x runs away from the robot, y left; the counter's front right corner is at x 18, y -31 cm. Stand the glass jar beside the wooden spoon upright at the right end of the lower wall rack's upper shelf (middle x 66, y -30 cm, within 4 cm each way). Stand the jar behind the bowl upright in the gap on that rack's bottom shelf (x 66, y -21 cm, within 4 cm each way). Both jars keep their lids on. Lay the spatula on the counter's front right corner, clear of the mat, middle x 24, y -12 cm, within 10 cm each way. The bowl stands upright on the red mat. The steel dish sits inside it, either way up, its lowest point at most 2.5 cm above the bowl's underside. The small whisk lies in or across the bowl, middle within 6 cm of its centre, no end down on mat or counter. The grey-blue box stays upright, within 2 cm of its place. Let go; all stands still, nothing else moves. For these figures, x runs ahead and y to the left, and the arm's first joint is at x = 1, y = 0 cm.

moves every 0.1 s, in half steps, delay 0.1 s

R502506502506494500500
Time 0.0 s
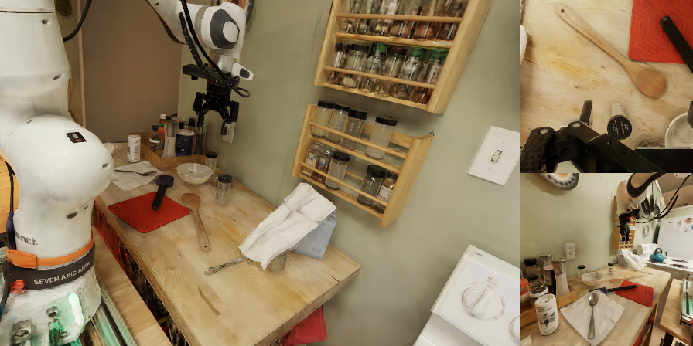C522 R478559461495599487414503551088e429465364

R506510504510488500500
R512524507524472497500
R516536509536460496500
R518544505548450496500
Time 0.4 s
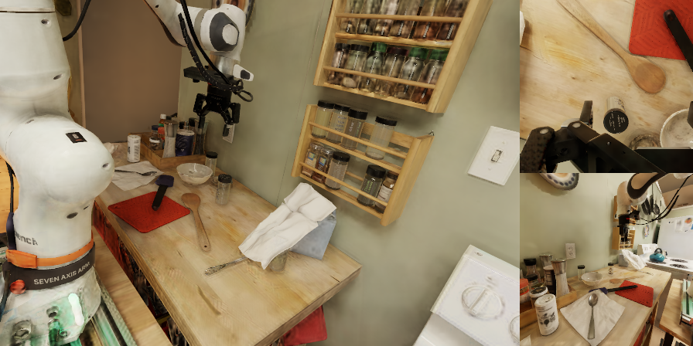C522 R481562464497600494409500541088e429465363

R516544499554444496500
R514544495558440493500
R514544495560440491500
R514548497560446491500
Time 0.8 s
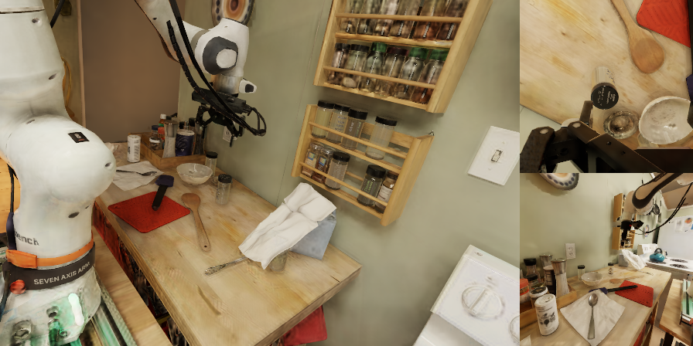C522 R485570467496598521401494511088e429465358

R514550499560452491500
R514550501556464491500
R516550503554474494500
R518550507548484494500
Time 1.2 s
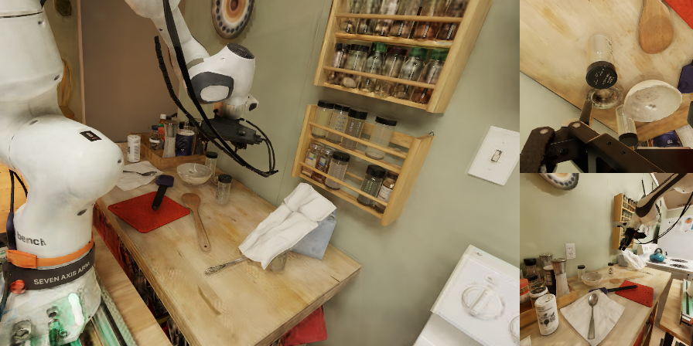C522 R487578468491587548401495489088e433465355

R520552509544490494500
R525554511540496494500
R527556513538500496500
R535562518546502498500
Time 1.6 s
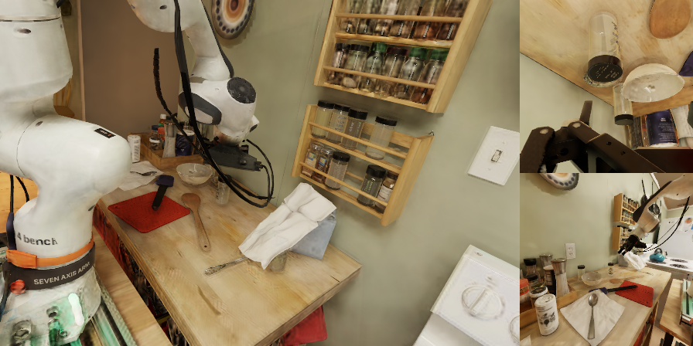C522 R489586469489574567401497486088e440466359

R541568526552504500500
R545562526548506498500
R547556522538506496500
R539536516524504495500
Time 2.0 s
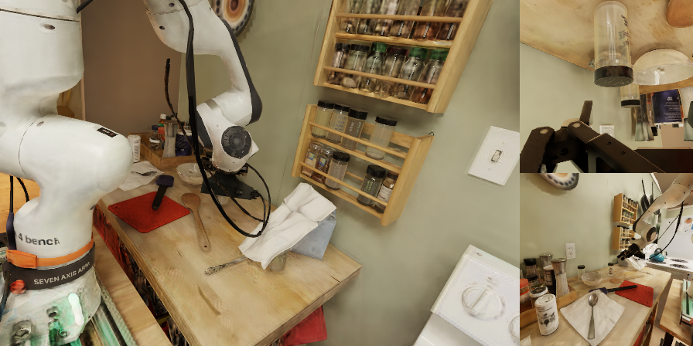C522 R491594471489554583401497488088e444467370

R529520513512502493500
R520504509508502494500
R514494507506500496500
R512492505506500496500
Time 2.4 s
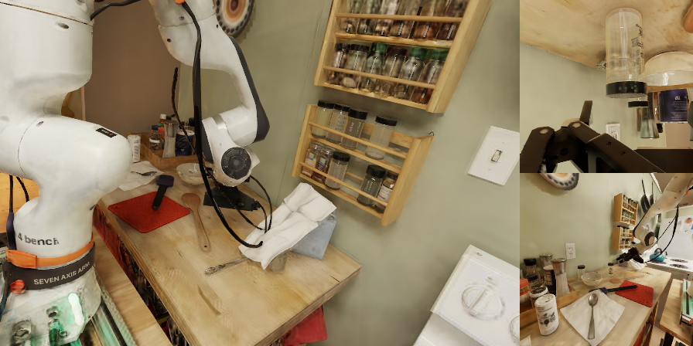C522 R494598473490552585401499489088e445469377

R510492504
R510496500
R508498498
R504500498
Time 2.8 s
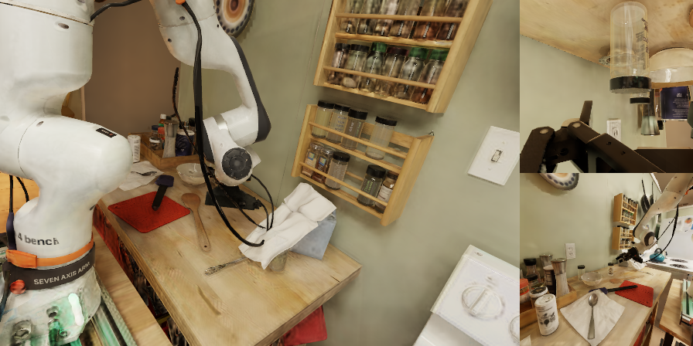C522 R495597473490550586401500489088e445469377

hold
hold
hold
R497510516500500502484
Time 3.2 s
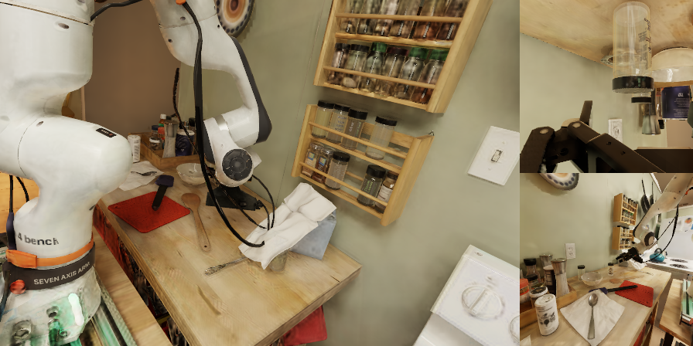C522 R495597473491550586401501489088e446469378

R495518532500500502484
R493534556498500500487
R488550579
R483550575
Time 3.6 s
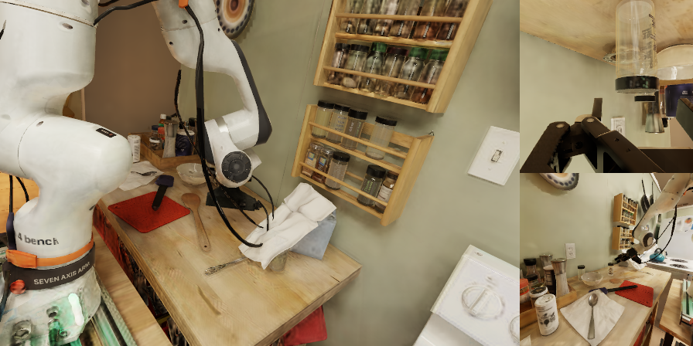C522 R496598478492548587400500491072e446471383

R485548565494496500500
R490534543
R495520524
R495508514
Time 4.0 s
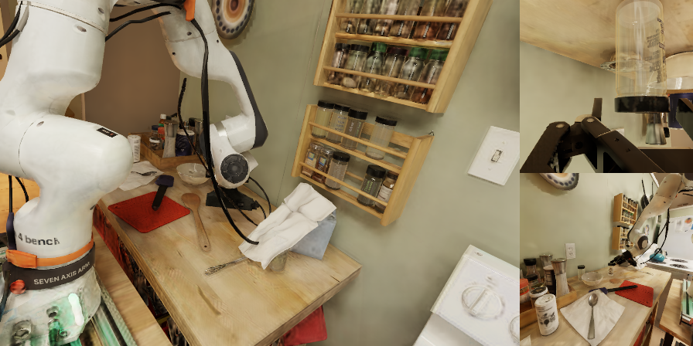C522 R494604485491550586401501489072e446474392

R492502510
R490498508500500502460
R490498506500500502460
R490500506498500502460
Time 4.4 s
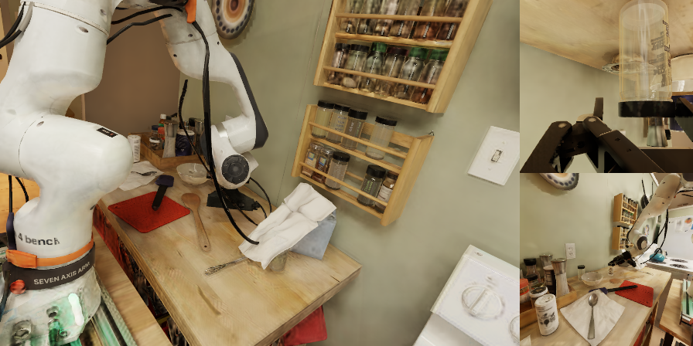C522 R495604486491550586401501489060e446475393

R492500504498500502460
R494500502498500502460
R498500500498500502460
R500500500498502500460
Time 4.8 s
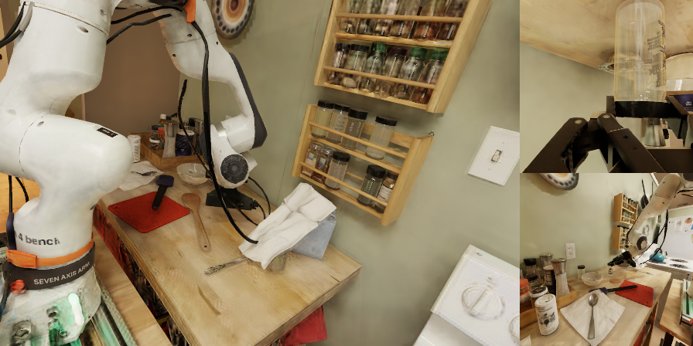C522 R493604486490549586401500488050e445475393

hold
hold
hold
hold
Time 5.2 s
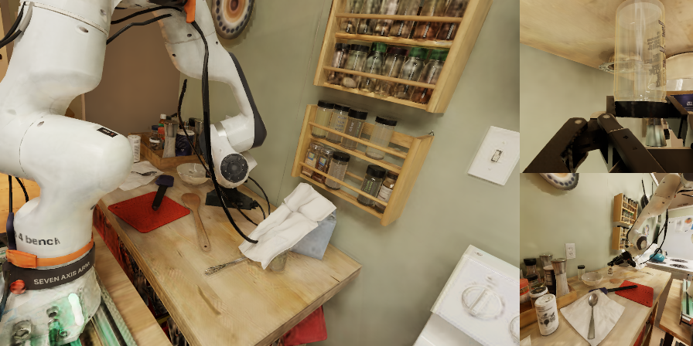C522 R493604487490550586401500489050e445475393

hold
R500500496
R500484494
R500468492
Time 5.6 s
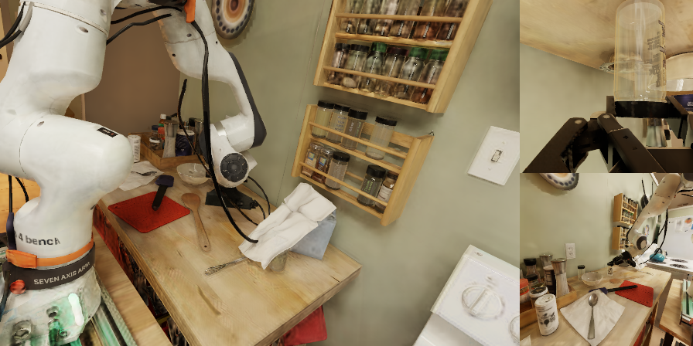C522 R494604487491550586401500489050e445474392

R499420484
R497374478
R508334458506504502490
R521312435508512502490
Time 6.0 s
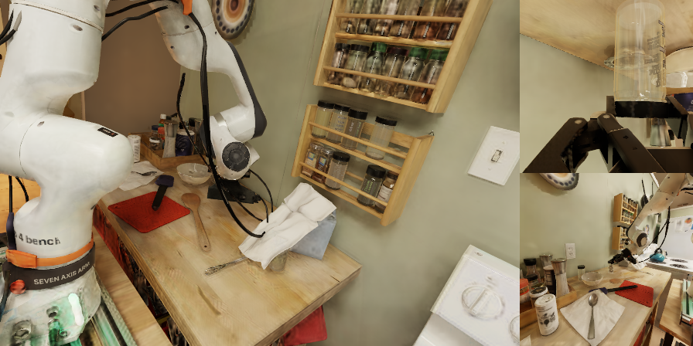C522 R496595485493554584400501492050e444471382

R542318406510520502490
R559332385512526501490
R572348373512530501490
R576360368512530501490
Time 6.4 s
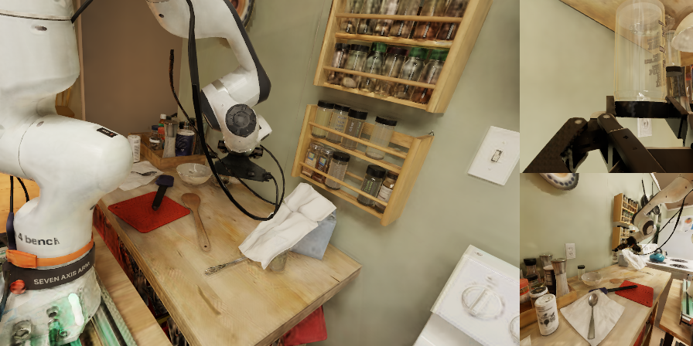C522 R508572473507553584400501507050e441466357

R576366372510530502490
R576370376510530500490
R579376380510528500490
R581382382508528498490
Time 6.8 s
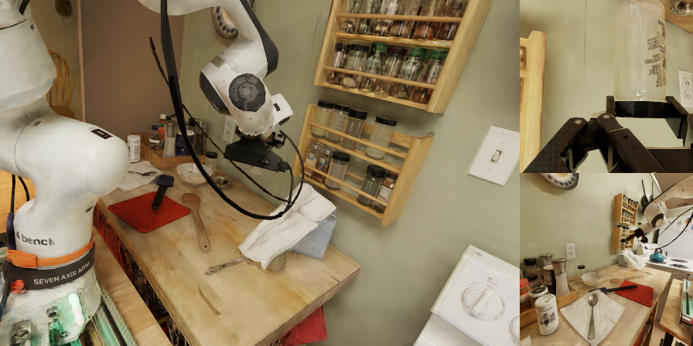C522 R523553454523551583404501526050e435468336

R587390382508526498490
R593398384506524498490
R599408385504522498490
R605412391504520500490
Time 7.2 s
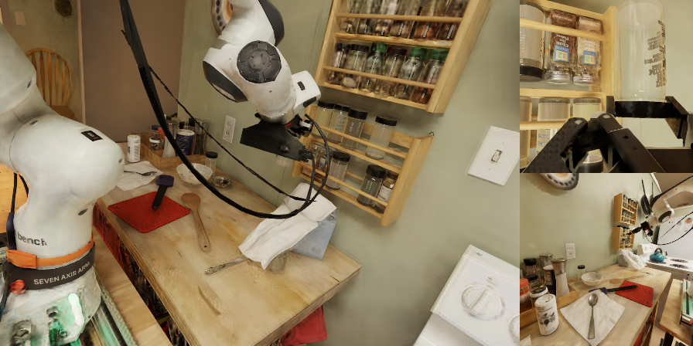C522 R540537436538547580409501542050e426471327

R611416397504518500490
R619422398504516500490
R627430398502514500490
R637438398500512500490
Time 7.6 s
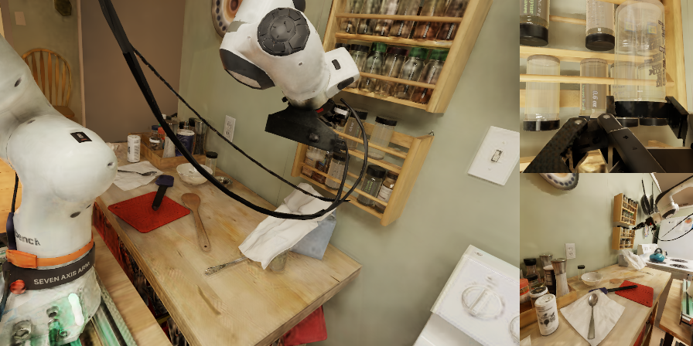C522 R557523419548543576415500553050e423471328

R642444399498510500490
R644448401498510500490
R621460422496508502490
R597472441494506502490
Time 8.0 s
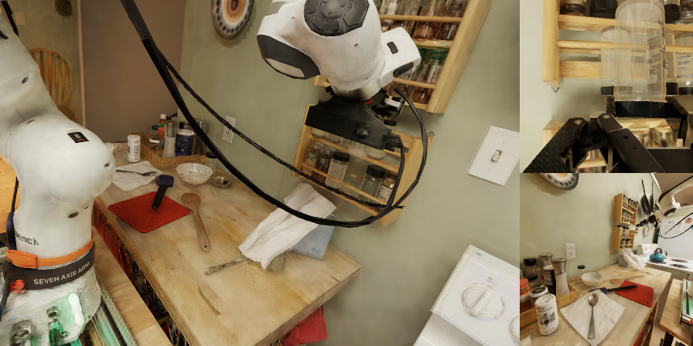C522 R576513403556539573420500561050e427469332

R561490469492500502490
R536502488492496504490
R518508497494494504490
R508508500494494504490
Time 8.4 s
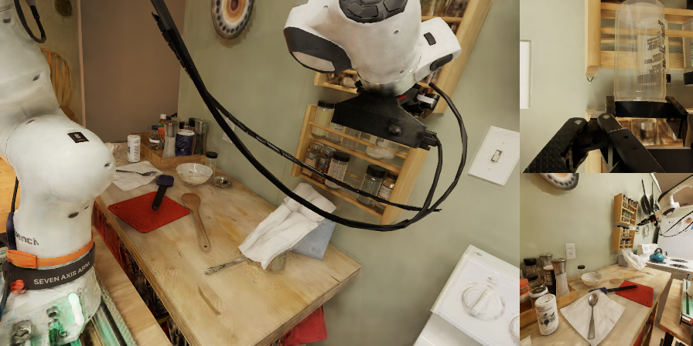C522 R583511400557540571422500563050e431468336

R504506498496494502490
R502506498496494502490
R502506498496494502490
R502504498
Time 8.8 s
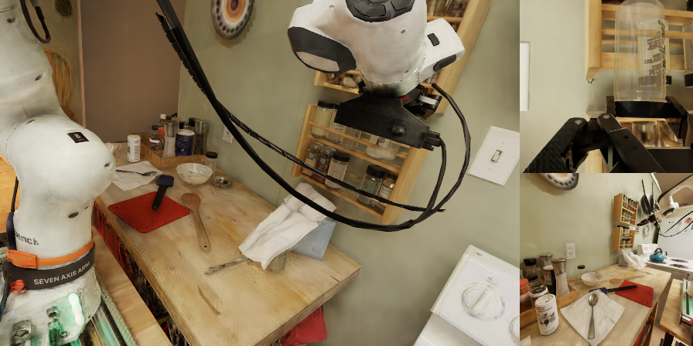C522 R583511400556541572421500561050e432467337

hold
hold
hold
hold
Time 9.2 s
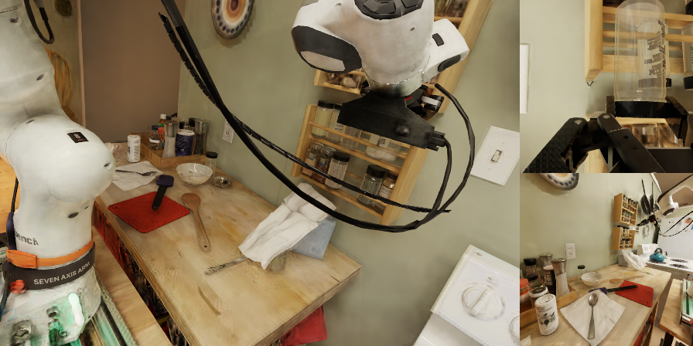C522 R584512400555543572420500560050e433467338

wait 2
R502496506506500492490
R506492510509498486490
R515482521523496469490
R524476533532494454490
R526472537536494448490
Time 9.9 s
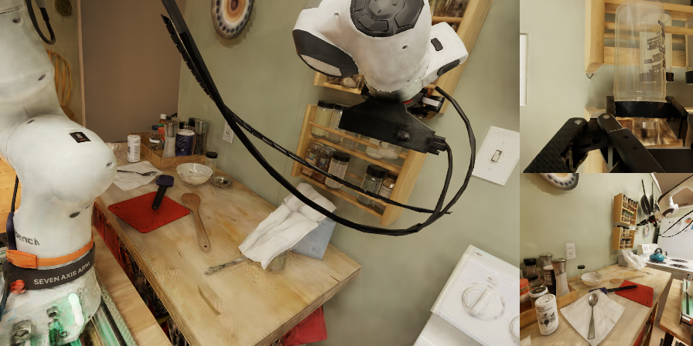C522 R586510402557530576420504559050e435468337

R524472537536494446490
R521482531530496455490
R521494525522498465490
R523516523513500477490
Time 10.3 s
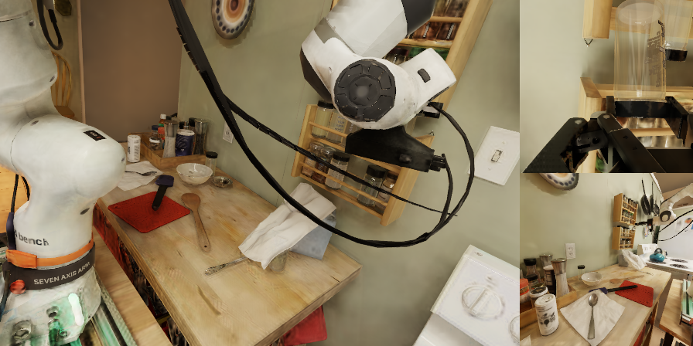C522 R589507406558504581419512558050e441469335

R525534527505502488490
R527542529496502498490
R529544531490502504490
R533540531482504511490
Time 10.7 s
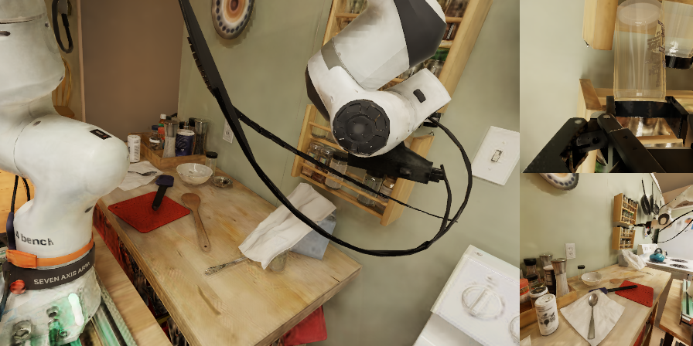C522 R591510409557501582419514557050e445469339

R533544531479504519490
R533540529475504525490
R533536527471504527490
R531534523471504527490
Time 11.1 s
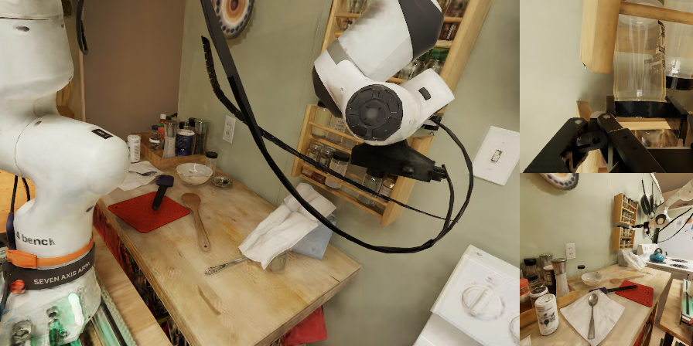C522 R595515413556514582417511555050e448468347

R529532519471506527490
R525528515475506523490
R521524511479506519490
R516520507487506513490
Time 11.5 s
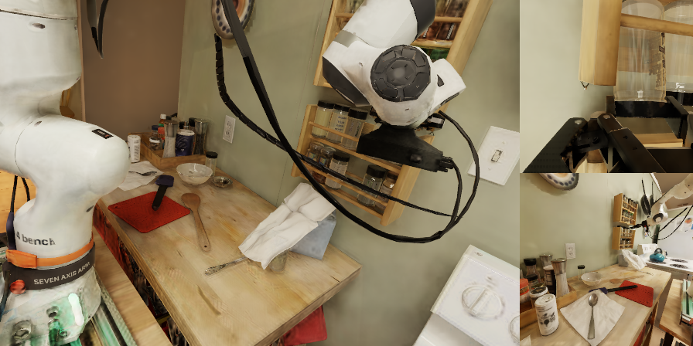C522 R597518415553531579416507553050e449467355

R512514501492506506490
R508508500496506502490
R506506496498506500490
R506502496
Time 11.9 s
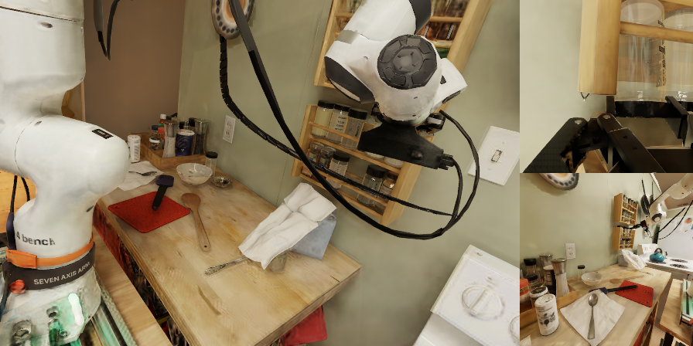C522 R598519416553534578416507554050e450467358

R506502496
hold
hold
R500500504
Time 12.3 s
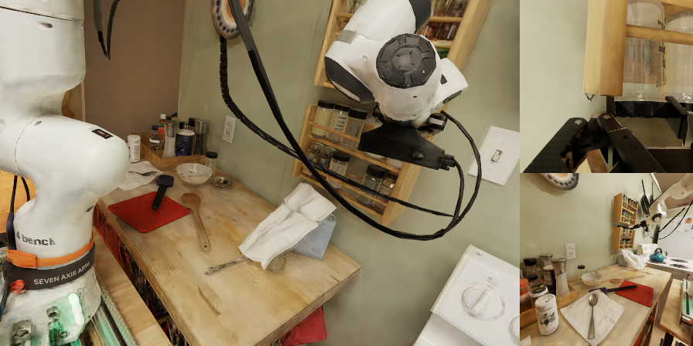C522 R599519415554535577417507555050e450467358

R498500506
R498500506
R498500504
hold
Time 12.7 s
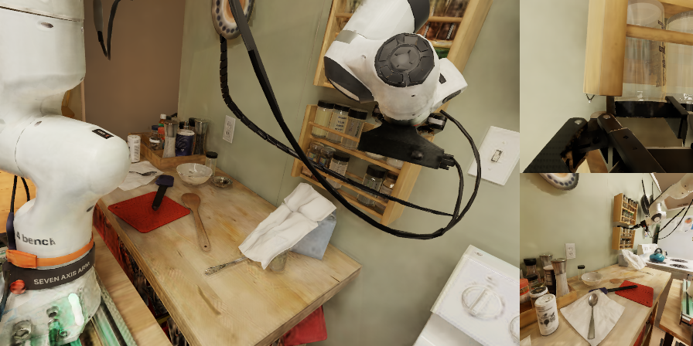C522 R599519416554535576417507556050e450467358

hold
hold
hold
R498500498500500500514
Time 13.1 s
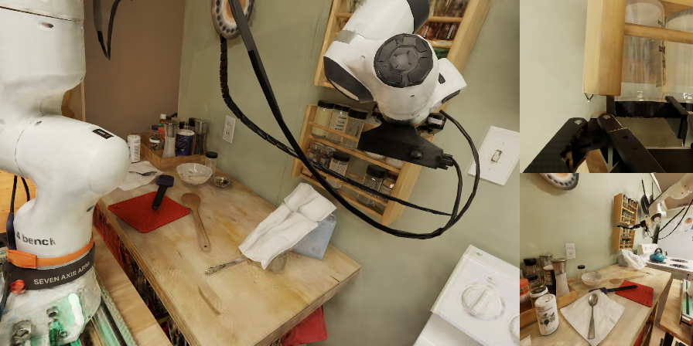C522 R599519416555535576417507556050e450467358

R498500498500500500511
R498500500500498500511
R498500500500498500505
hold
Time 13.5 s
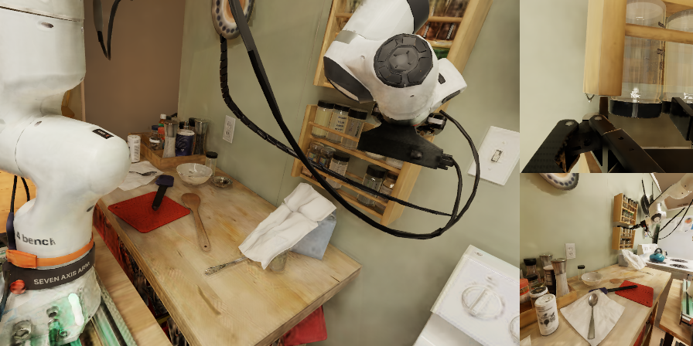C522 R599519416555535576418507556061e450467358

hold
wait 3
R487498489
R479496475
R452494448
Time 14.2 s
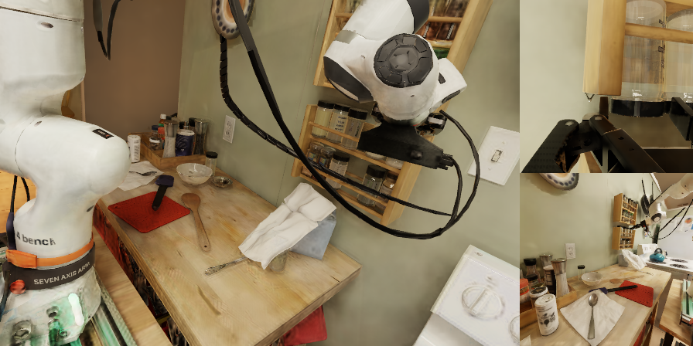C522 R599519415554535576417507556061e449467355

R428492423498500502500
R399496439496498504527
R380502459494496506527
R362518512487494513524
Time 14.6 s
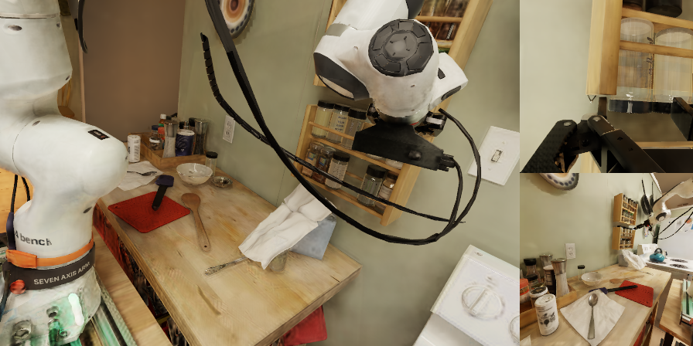C522 R589520406553539575417507555073e442468343

R354534553479494517515
R352550581471496519506
R354564589467498522500
R360572586465500524500
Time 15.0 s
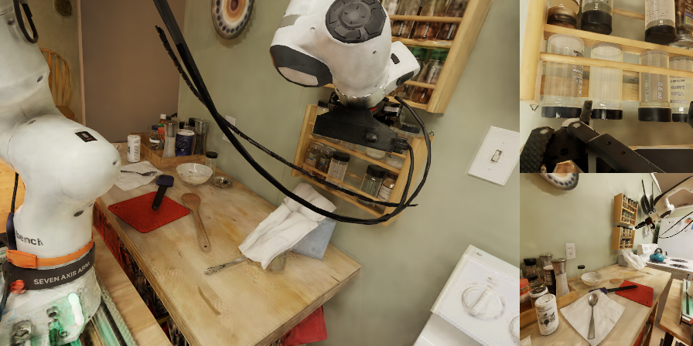C522 R567524419544552573413505549088e431468335

R364576580463502524500
R367574576463502524500
R369574574465504522500
R373574576467502522500
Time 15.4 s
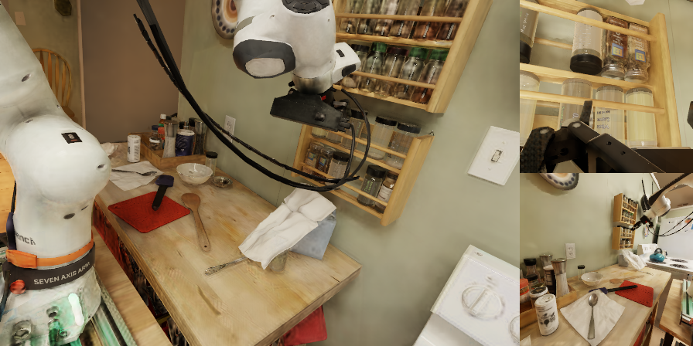C522 R546533435535569563411504546088e422467340

R375578578471500521500
R384580581473496519500
R390582585477494517500
R400586593479494513500
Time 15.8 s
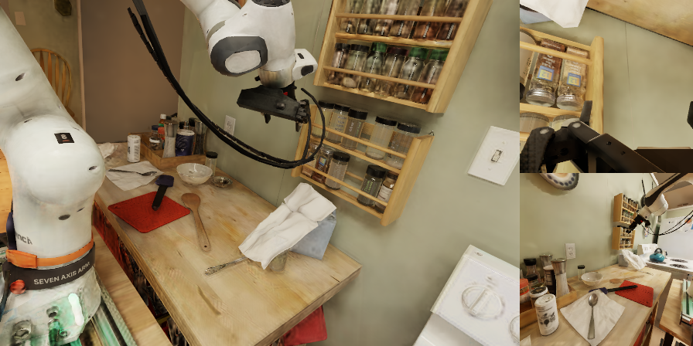C522 R525543451526579556409501541088e419467345

R408592600482492511500
R415596614486488509500
R422598624490486506500
R430600633496486504500
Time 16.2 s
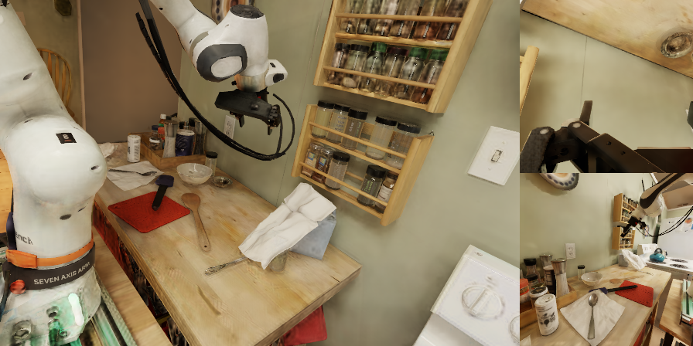C522 R509554467518584551405500532088e421466352

R436600641500484504500
R439600647504482504500
R441602651506480502500
R443602651506480500500
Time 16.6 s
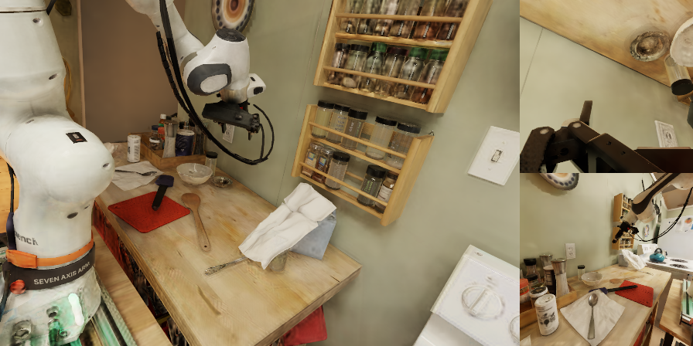C522 R495566487511583554402499522088e430466364

R445604653506478500500
R443606655504478500500
R445606655506478500500
R445606655506480498500
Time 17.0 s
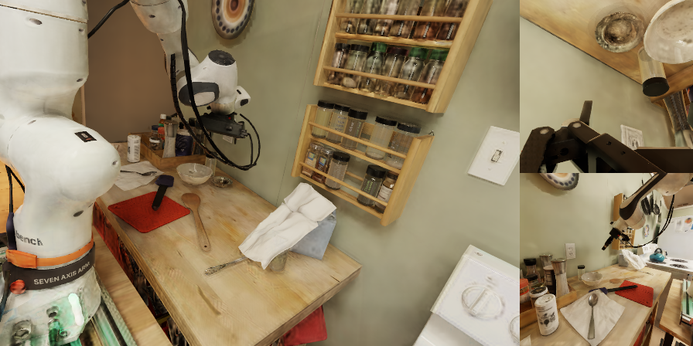C522 R483578507504582557400499508088e439470382

R447606653506480498500
R460592626504484500500
R473576601504490500500
R495552564
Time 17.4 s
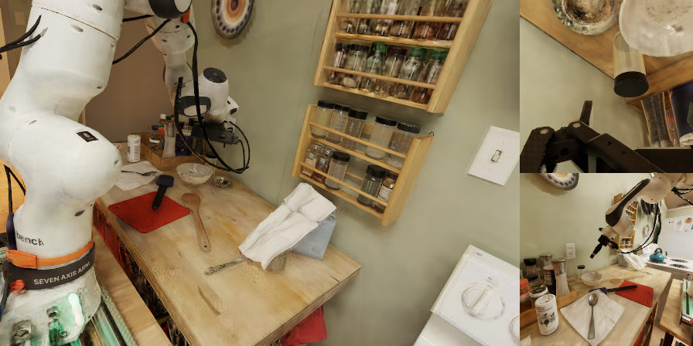C522 R473589525498581559400500497088e445477397

R506534538
R511522520
R510516510
R508516506
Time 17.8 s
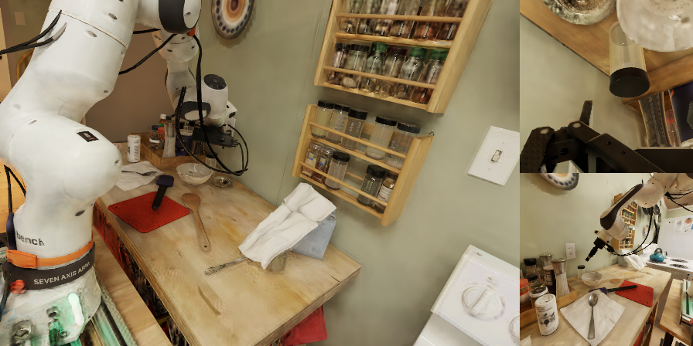C522 R473591530498580560400500496088e447480402

R508518502
R506518502
R504514502
R502508502
